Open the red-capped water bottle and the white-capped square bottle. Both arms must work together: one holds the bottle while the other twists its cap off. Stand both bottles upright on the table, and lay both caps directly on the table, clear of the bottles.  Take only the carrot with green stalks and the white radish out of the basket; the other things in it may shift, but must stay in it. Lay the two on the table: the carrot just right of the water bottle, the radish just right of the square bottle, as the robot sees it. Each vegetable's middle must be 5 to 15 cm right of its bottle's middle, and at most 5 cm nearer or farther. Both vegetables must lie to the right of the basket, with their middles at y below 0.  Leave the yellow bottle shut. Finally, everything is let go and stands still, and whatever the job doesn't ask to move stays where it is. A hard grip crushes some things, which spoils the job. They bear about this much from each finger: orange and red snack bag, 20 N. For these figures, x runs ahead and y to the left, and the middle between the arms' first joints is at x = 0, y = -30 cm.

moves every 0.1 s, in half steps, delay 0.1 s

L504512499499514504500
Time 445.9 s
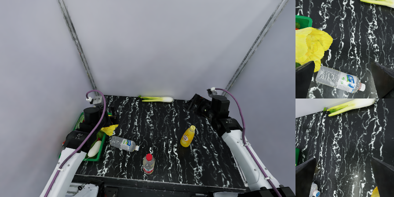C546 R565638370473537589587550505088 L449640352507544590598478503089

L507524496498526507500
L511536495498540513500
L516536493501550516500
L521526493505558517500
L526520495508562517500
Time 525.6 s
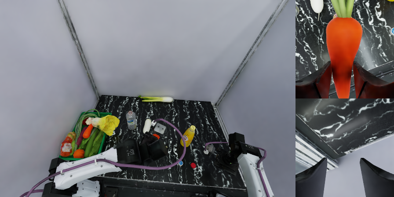C546 R615687299507599508551489585052 L510653314527567570589510456032

L561524508507490496490
L562522510506490494490
L561520514504488493490
L561518517506488492490
L558520522503486492490
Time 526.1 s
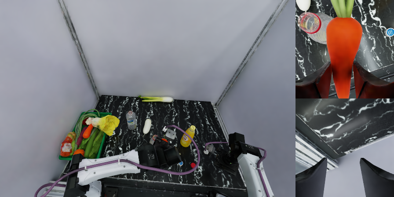C546 R615687299507599508551489585052 L521664313522569569590512459032

L553524524502486493490
L550528526499484493490
L548532526497484494490
L543536531493484496490
L540540533492482497490
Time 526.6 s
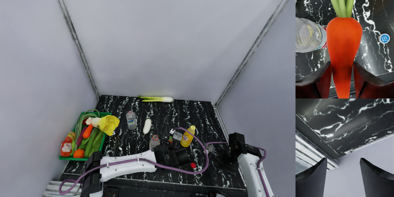C546 R615687299507599508551489585052 L530674315517572568593512464032

L535544536489482497490
L530546535489482497490
L526548533487482498490
L526548533486482497490
L523550533486482497490
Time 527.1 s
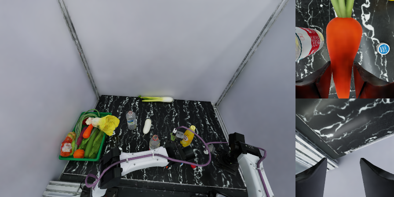C546 R615687299507599508551489585052 L536687320509577563596511473032

L516552531486482500490
L514554531486482500490
L514554531487484501490
L508556528487484501490
L505558528489486500490
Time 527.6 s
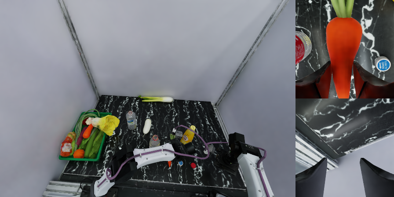C546 R615687299507599508551489585052 L539701325501583556598511481032

L504558524492488500490
L507556521494492497490
L504548516497494497490
L501540510
L496526510
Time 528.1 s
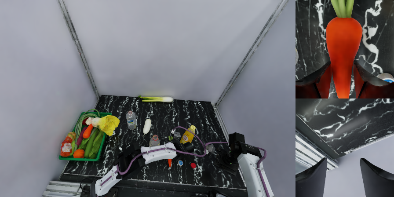C546 R615687299507599508551489585052 L541712327499585552598510485032

L493516510
L493508510
L489506508
L489506508500498503523
L486506508501498504523
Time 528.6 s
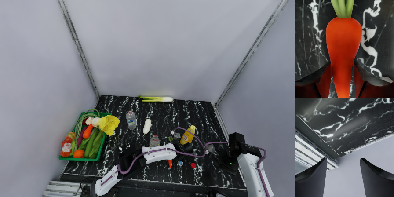C546 R615687299507599508551489585052 L541713327501585552599508485032

L487484501501498504522
L490458493
L489420477
L491380462
L491350447
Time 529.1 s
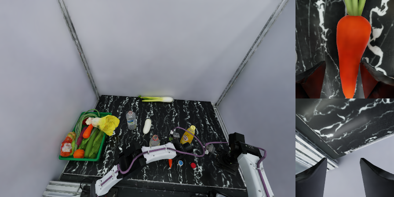C546 R615687299507599508551489585052 L539711327497586551599511487054

L492368455
L484358449
L478370454
L477370453
L474396467
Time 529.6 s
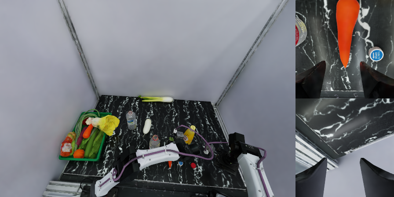C546 R615687299507599508551489585052 L541692318499586551599509486054

L475422477
L472448488
L480454494
L487454498506500497500
L490454498507500496500
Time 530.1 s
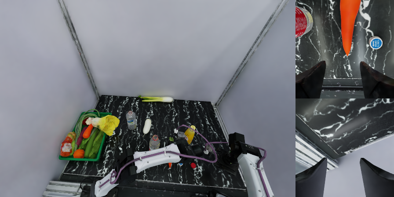C546 R615687299507599508551489585052 L540688315497586550598511486054

L493456501506500494500
L496462501506500494500
L499478501
hold
L503510497
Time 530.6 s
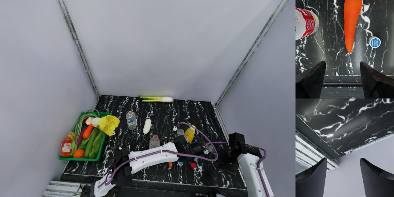C546 R615687299507599508551489585052 L538681316499585553599509487054

L503514497
L503512497
L503512500
L503512500
L501512499
L501512499
L500512500
L500512500
L500512500
L499510499
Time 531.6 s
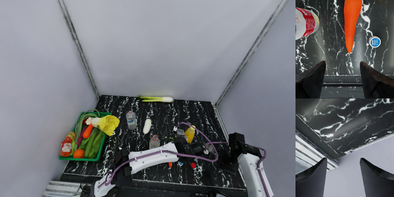C546 R615687299507599508551489585052 L538682315499585553599509487054

L499506499
hold
hold
hold
hold
